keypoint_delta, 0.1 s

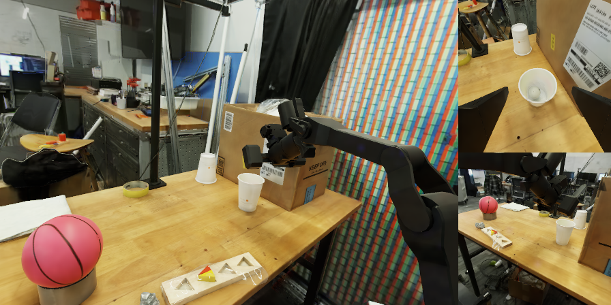R 127 236 694, -31 62 72, 92 1 39, 86. Camera 412, 3 29 96, 99 -11 0

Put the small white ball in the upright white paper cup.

done
